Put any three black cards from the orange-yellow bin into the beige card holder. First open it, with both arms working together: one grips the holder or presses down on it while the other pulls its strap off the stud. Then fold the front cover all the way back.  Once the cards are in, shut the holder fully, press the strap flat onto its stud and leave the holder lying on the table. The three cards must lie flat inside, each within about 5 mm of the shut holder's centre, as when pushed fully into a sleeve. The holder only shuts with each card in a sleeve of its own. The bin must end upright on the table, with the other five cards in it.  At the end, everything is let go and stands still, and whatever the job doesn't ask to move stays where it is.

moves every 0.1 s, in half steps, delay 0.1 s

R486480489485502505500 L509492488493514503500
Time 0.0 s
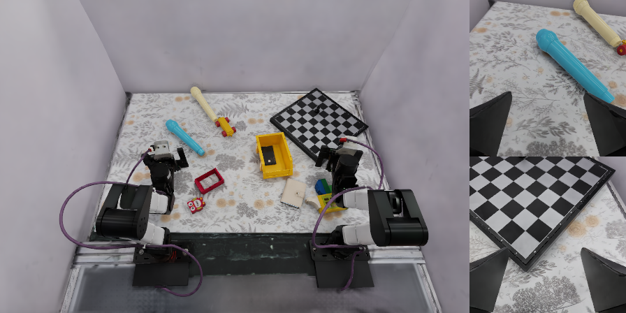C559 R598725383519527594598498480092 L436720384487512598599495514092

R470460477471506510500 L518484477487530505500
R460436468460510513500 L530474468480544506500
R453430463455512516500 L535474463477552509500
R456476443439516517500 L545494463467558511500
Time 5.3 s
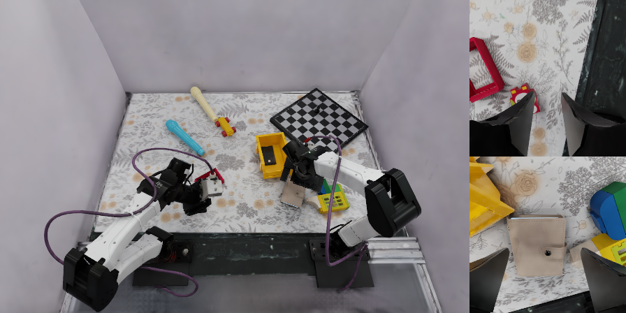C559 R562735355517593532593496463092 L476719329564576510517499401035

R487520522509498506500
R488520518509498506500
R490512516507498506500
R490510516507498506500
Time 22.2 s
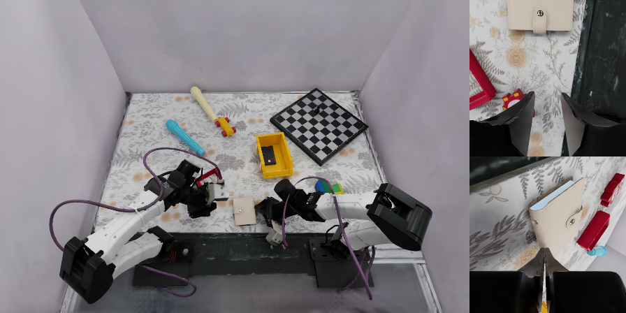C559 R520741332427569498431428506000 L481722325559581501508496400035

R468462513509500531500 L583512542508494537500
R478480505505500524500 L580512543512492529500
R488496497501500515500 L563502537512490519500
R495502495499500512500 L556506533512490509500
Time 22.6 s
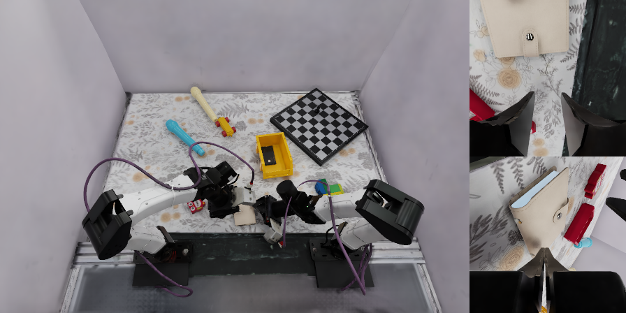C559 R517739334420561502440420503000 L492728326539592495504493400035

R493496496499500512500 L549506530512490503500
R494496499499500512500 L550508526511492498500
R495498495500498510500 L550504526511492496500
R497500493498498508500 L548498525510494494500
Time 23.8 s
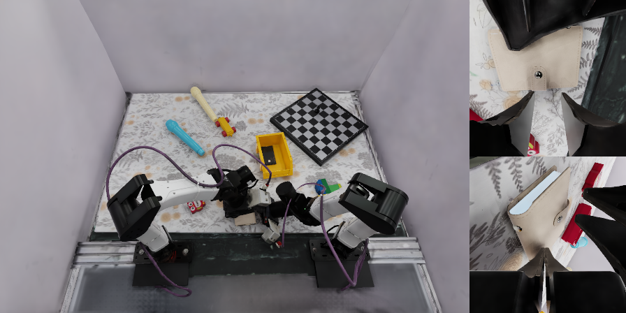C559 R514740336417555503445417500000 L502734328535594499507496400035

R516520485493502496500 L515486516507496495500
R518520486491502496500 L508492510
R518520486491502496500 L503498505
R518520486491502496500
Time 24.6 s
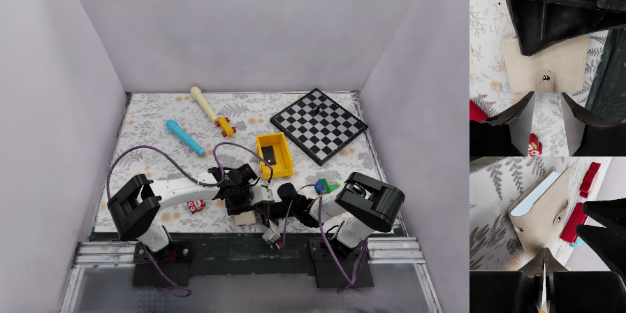C559 R515740335415553504447415500000 L504733331537593502509499400035

R512518492494500492500
R510516494495500495500
R508516492495498495500
R508516492495500495500
R508516492495498495500
R506514491495498495500
R508514494495500495500
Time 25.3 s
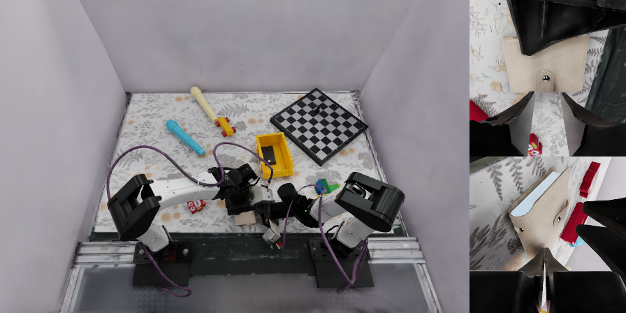C559 R515741335415553503447415500000 L504733331537593502509499400035

R508514492495500493500
R508514494495500493500
R509514496495500493500
R509514496495500493500
R507514495495500495500
R508514494495500493500
R508514494495500493500 L502506500
R508514494495500493500 L506510501
R507514495495500493500 L508514502
R507514495495500493500 L510518502500498502500
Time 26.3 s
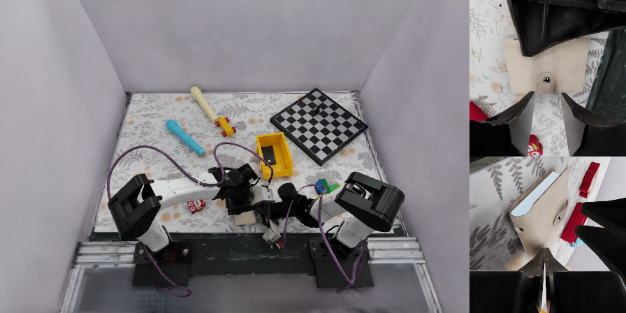C559 R515741335415553503447415500000 L505733331537593503509499400035

R507514495495500493500 L510518502
R507514495495500493500 L509518504500496500500
R507514495495500493500 L507516506
R507514495495500493500 L503516505
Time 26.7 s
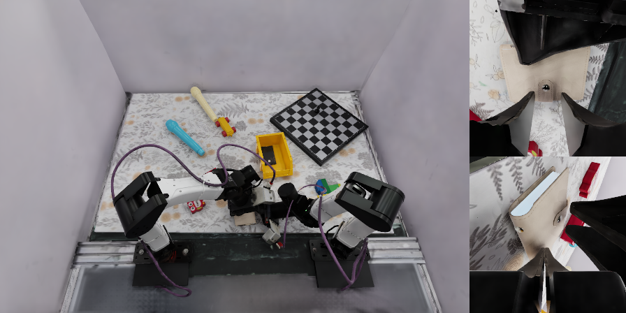C559 R515741335415553503447415500000 L507736331537593502508499400035

R507514495495500493500 L498518502
R507514495495500493500 L494520501
R507514495495500493500 L490524498
R507514495495500493500 L487528495497498505500
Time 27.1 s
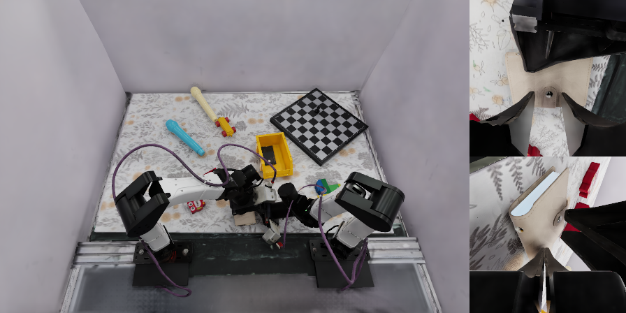C559 R515741335415553503447415500000 L509736332539592503509500400035

R507514495495500493500 L483528494497498505500
R507514495495500493500 L481526492497496505500
R507514495495500493500 L479522491497496505500
R507514495495500493500 L481518492497498505500
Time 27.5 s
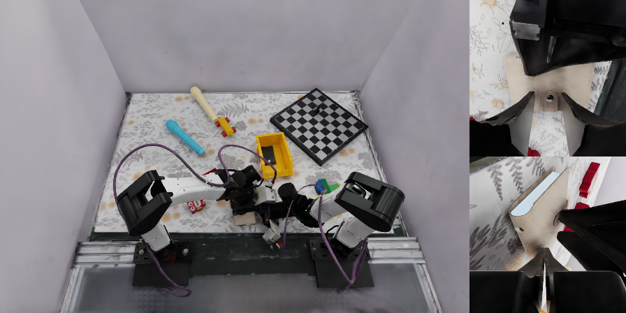C559 R515741335415553503447415500000 L509737332539592503509500400035

R507514495495500493500 L481518492497498505500
R507514495495500493500 L481518492499498506500
R507514495497500493500 L483516494499498506500
R507514495497500493500 L488508497
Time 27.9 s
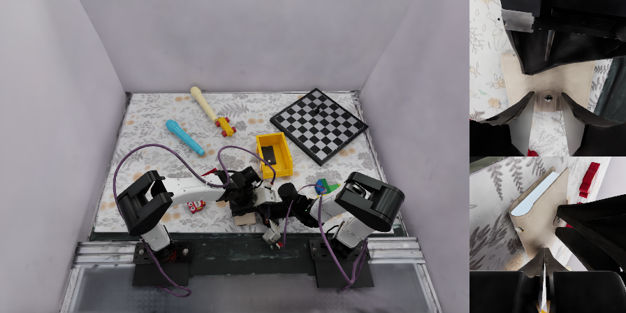C559 R515741335415553503447415500000 L508738332538592503509499400035

R507514495497500493500 L488508497
R507514495497500493500 L488508497
R507514495495502493500 L488508497
R507514495497502493500 L488508497
R507514495497502493500 L488508497
R507514495497502493500 L488508497
R507514495497502493500 L488508497
R507514495497502493500 L488508497
R507514495495502493500 L488508497
R507514495497500493500 L488506497
R507514495497502493500 L488502497
R507514495495500493500 L488502497499500506465
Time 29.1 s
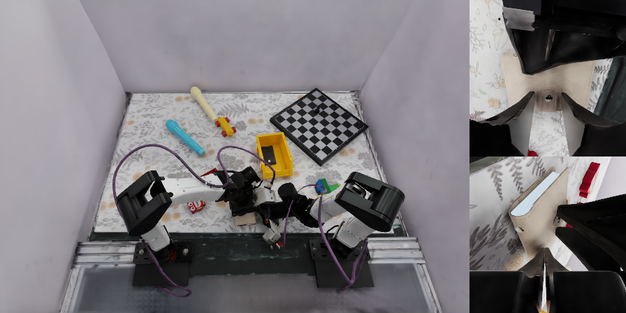C559 R515741335415553503447415500000 L508738332539592503510499400035

R507514495497502493500 L488502497499500506465
R507514495497502493500 L488502497499500506477
R507514495497502493500 L490502498499500506482
R507514495497502493500 L490502498499500506482
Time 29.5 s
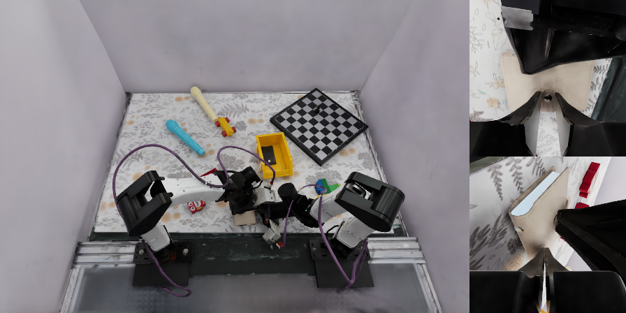C559 R515741335415553503447415500000 L508738332539592503510499401019

R507514495497502493500 L490502498499500506482
R507514495497502493500 L490502498
R507514495497500493500 L491502496
R507514495497500493500 L491502496
R507514495497502493500 L491502496
R507514495497502493500 L492502498
R507514495497502493500 L494500499
R507514495497502493500 L494500499
R507514495497502493500 L494500499
R507514495497502493500 L494500499
R507514495497502493500 L494500499
R507514495497502493500 L494500499
R507514495497502493500 L494500499
R507514495497502493500 L494500499
R507514495497502493500 L494500499
R507514495497502493500 L494500499
R507514495497502493500 L497496497501500486490
R507514495497502493500 L498490498502500472490
R507514495497502493500 L501484496504500456490
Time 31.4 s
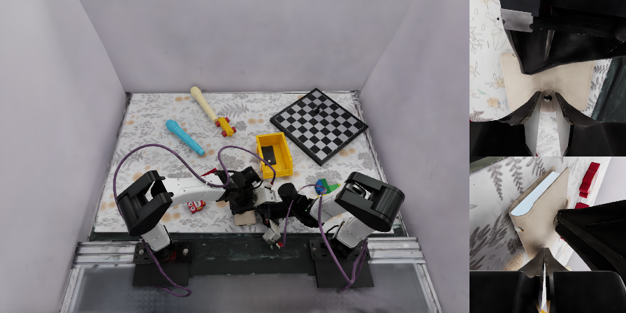C559 R515741335415553503447415500000 L508738332539592503510499400019

R507514495497502493500 L503480497504502448490
R509514498497502493500 L505480497505502444490
R509514498497502493500 L504478499505504442490
R508514500497502493500 L504478499506502440490
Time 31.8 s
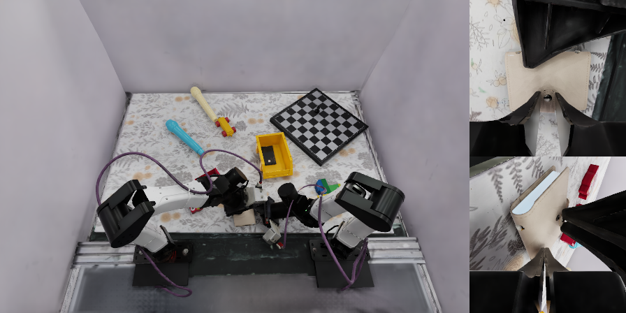C559 R515741335415553502447415500000 L506736331558581506511500401019

R508514500497502493500 L504476499506504440490
R508514500497502493500 L504478499506504440515
R508514500497502493500 L504476499506504440515
R508514500497502493500 L506480499504504454514
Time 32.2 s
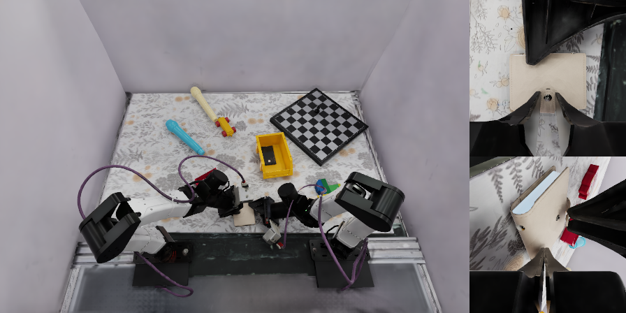C559 R515741335415553502447415501000 L504735331576564508511499401025

R508514500497502493500 L516478493504508466500
R508514500497504493500 L529466498506508473500
R508514500497504493500 L529466498508508475500
R508514500497504493500 L529466498508508475500
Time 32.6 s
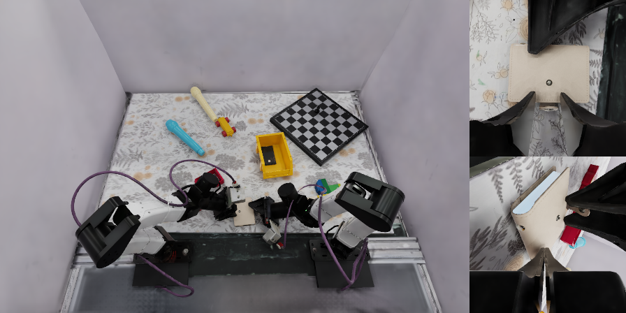C559 R515741335415553502447415500000 L501737331580560509514497401033

R508514500497504493500 L529466500508510475500
R508514500497502493500 L529466500507510477500
R508514500497504493500 L529466500507510479500
R508514500497504493500 L528468502508508481500
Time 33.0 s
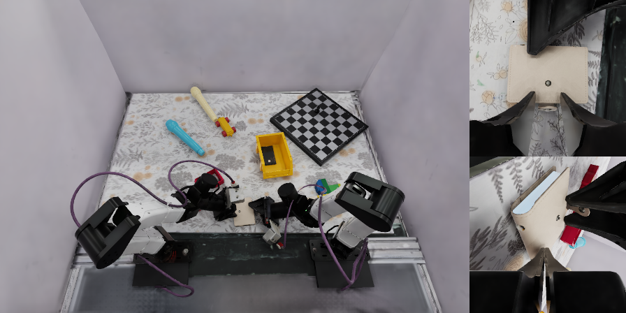C559 R515741335415553502447415500000 L502737330582557508513496401033

R508514500497502493500 L524470512510504484500
R508514500497504493500 L518472519511502486500
R508514500497504493500 L514478518510500490500
R508514500497504493500 L509488516509498496500
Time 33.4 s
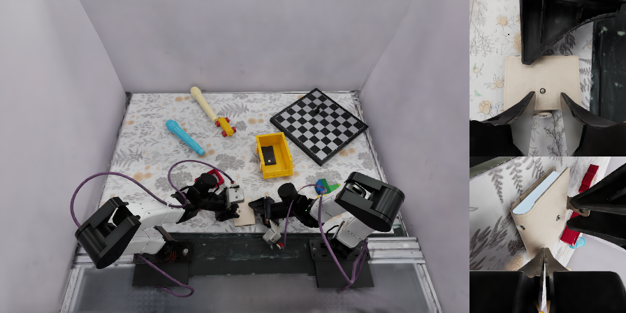C559 R515741335415553502447415500000 L504734329585552505509496400033

R508514500497504493500 L504494511506498499500
R508514500497504493500 L500498510
R510514500497504493500 L498500510
R508514500497504493500 L498500508
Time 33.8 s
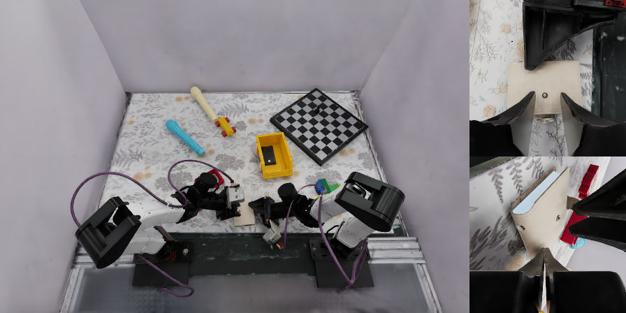C559 R515741335415553502447415500000 L505733330586550506509497400033

R508514500497504493500 L501500506
R508514500497504493500 L499500506
R508514500497504493500 L499500506
R508514500497504493500 L499498506
R508514500497504493500
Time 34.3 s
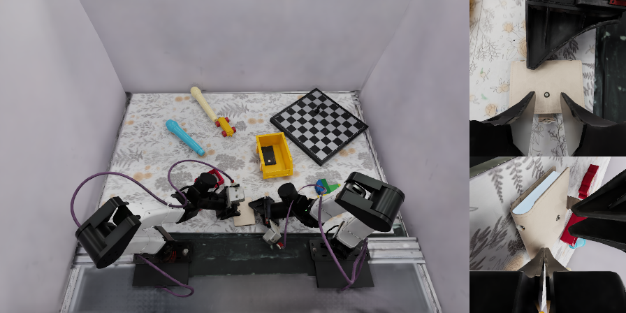C559 R515741335415553502447415500000 L505733331586550507510498401033

R508514500497504493500
R508514500497504493500
R508514500497504493500
R508514500497504493500
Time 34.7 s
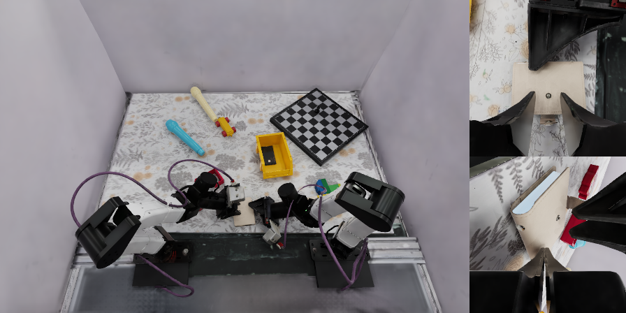C559 R515741335415553502447415500000 L505733331586550508510499401033

R508514500497504493500
R508514500497504493500
R508514500497504493500
R508514500497504493500
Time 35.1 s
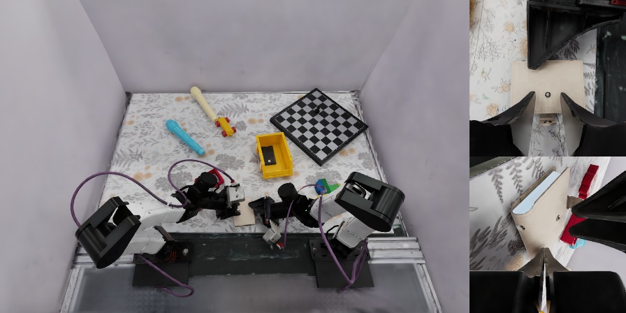C559 R515741335415553502447415500000 L505733331586551508510498400033

R508514500497504493500
R508514500497504493500
R508514500497504493500
R508514500497504493500
R508514500497504493500
R508514500497504493500
R508514500497504493500
R508514500497504493500
R508514500497504493500
R508514500497504493500
R508514500497504493500
R508514500497504493500
R508514500497504493500
R508514500497504493500
R508514500497504493500
R508514500497502493500
R508514500497504493500
R508514500497504493500
R508514500497504493500
R508514500497504493500
R508514500497504493500
R508514500497504493500
R508514500497504493500
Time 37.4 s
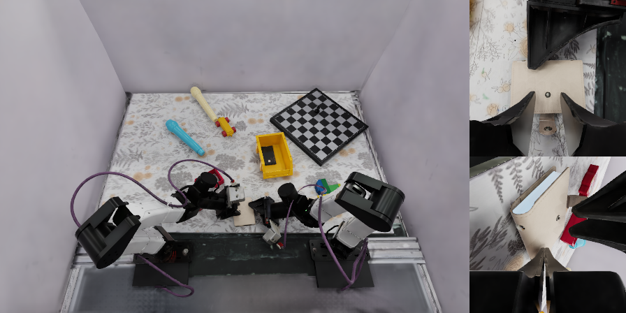C559 R515741335415553502447415500000 L505733331586551508510498400033

R508514500497504493500
R508514500497504493500
R508514500497504493500
R508514500497504493500
R508514500497504493500
R508514500497504493500
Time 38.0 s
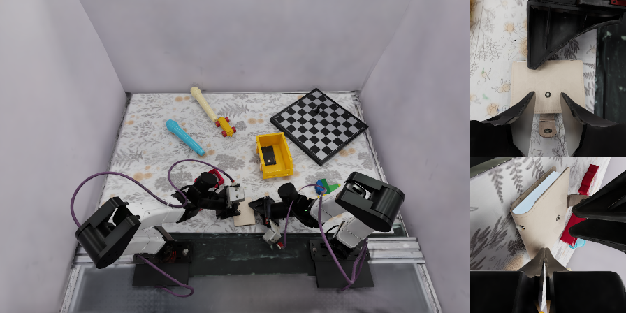C559 R515741335415553502447415500000 L505733331586551508510498400033

R508514500497504493500
R508514500497504493500
R508514500497504493500
R508514500497504493500
R508514500497502493500
R508514500497504493500
R508514500497504493500
R508514500497504493500
R508514500497504493500
R508514500497504493500
R508514500497504493500
R508514500497504493500
R508514500497504493500
R508514500497504493500
R508514500497504493500
R508514500497504493500
R508514500497504493500
R508514500497504493500
R508514500497504493500
R508514500497504493500
R508514500497504493500
R508514500497504493500
R508514500497504493500
R508514500497504493500
R508514500497504493500
R508514500497504493500
R508514500497504493500
R508514500497504493500
R508514500497504493500
R508514500497504493500
R508514500497504493500
R508514500497504493500
R508514500497502493500
R508504500497504493500 L493490496510506502500
R508492500497502493500 L485478494518512504500
R508482500497504493500 L482482490529520507500
R506472501499502494500 L481496485535526510500
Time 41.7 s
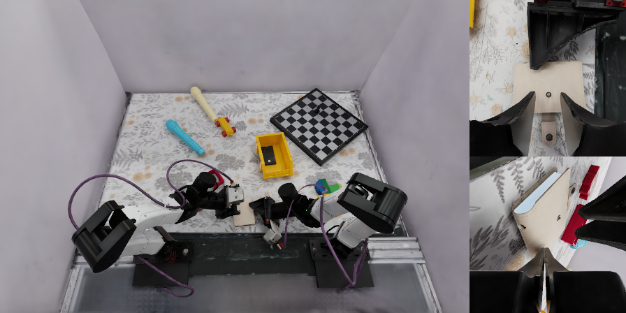C559 R516740334416554501446416502000 L505730331587549508507504400033

R498460508 L477516482537528517500
R491450512 L476528480539530519500
R486452515509502506500 L476530478541530520500
R479450520512502511500 L474532478543530520500
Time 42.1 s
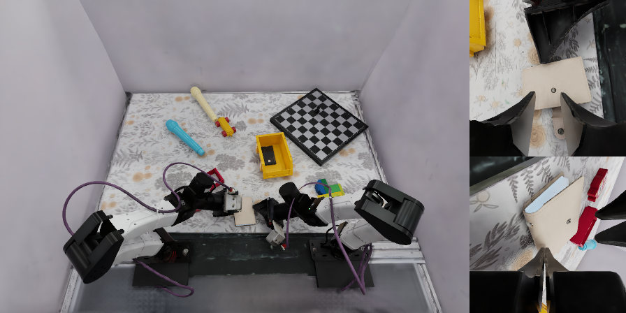C559 R520742331421561498439421508000 L504726330587548508495525403033

R464436531520500521500 L470540479542528522500
R452422538524500528500 L468546480542526524500
R463424526525498518500 L465548482542526524496
R473424512524498510500 L467546484543526526500
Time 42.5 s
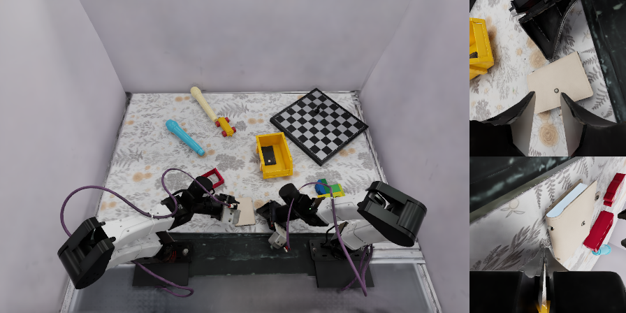C559 R522744329425566496434425512000 L503726328587549505480545413033

R484426500524498501500 L464546486544526524500
R482426496525496500500 L467546484544526524500
R484428500525498500500 L465548484543524526500
R481430502523498499500 L465548484543524526500
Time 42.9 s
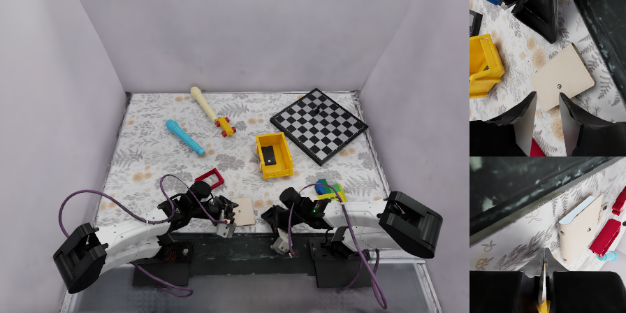C559 R527744323433574494426434510000 L502726326586551505466563430030

R470430514523500507500 L464546486543524526500
R459430528523500516500 L462550487543524526500
R446440537523502524500 L464550488543524526500
R438450539522500530500 L464550486543526526500
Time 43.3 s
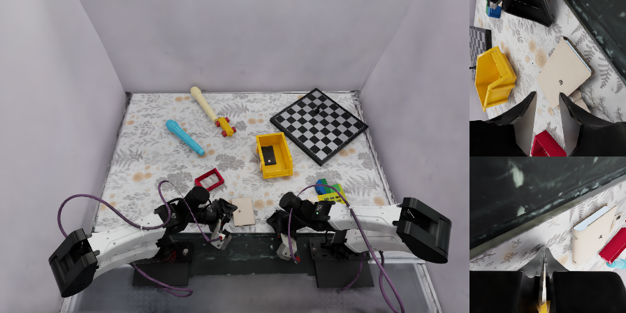C559 R532744320442581493419443509000 L500726324584553506456575451030

R436462539522500530500 L464550488543526526495
R436470539523500532500 L466548488545526527495
R439474533521500532500 L468552489543524526495
R447482527518498527500 L468554489541522528500
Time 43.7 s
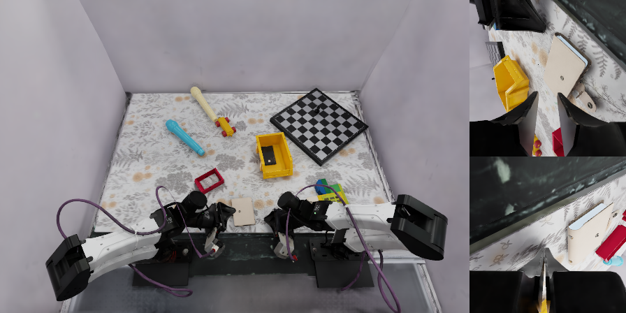C559 R529744322439579496421439507000 L498726322583555507448582476025

R451484524517498522500 L473562494527514525500
R457490519514498520500 L476568497515506522500
R466488515513500515500 L482570498506500520500
R475488511509500512500 L487562501505498515500
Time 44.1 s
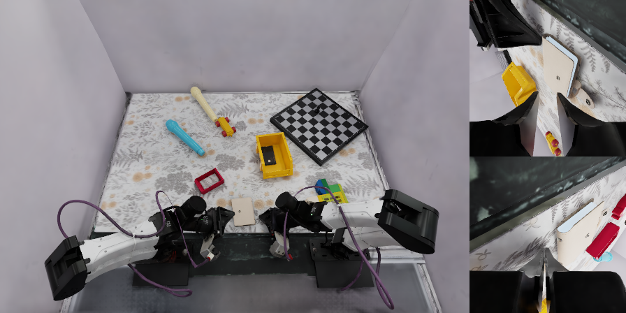C559 R524744324434575499425434504000 L497730321581558507442581492024

R484488509508500510500 L491550504504498511500
R486488509506500510500 L492540506505496507500
R486488509506500510500 L494538507505496505500
R486488507506500508500 L494538507503496507500
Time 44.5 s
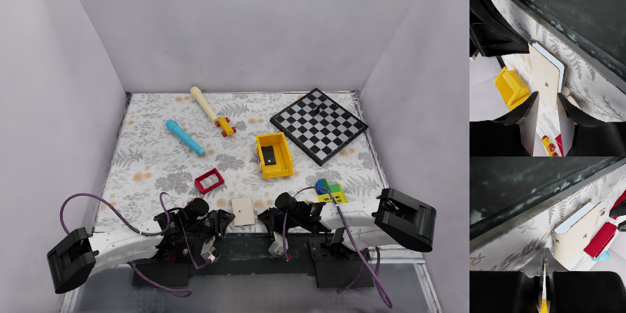C559 R523744324433574500426433503000 L498734320580560507440580493024

R486488507506500508500 L493540505503496507500
R486488509506500508500 L491534504503496507500
R486488509506500508500 L489526504503496505500
R486488507506500508500 L487522503503494507500
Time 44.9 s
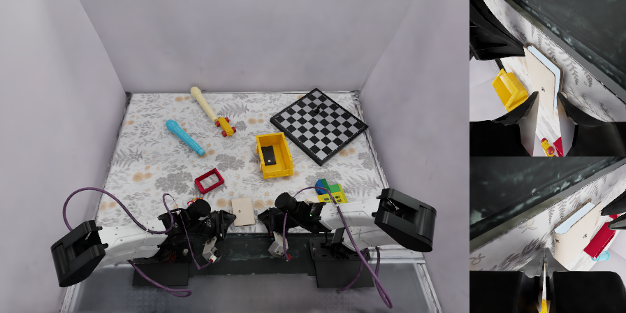C559 R523744324433574500426433503000 L499737321580560507440580494024

R486488507506500508500 L485524503503494507500
R486488509506500508500 L483526502502494509500
R486488509506500508500 L481528502500494508500
R486488507506500508500 L484526500498496510500
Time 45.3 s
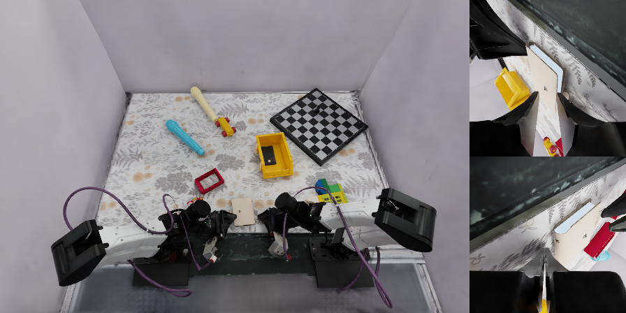C559 R523744324433574500426433503000 L499737321580560508441580495024

R486488507506500508500 L490518500499496506500
R486488509506500508500 L494510501
R486488509506500508500 L496504501
R486488509506500508500 L500500500
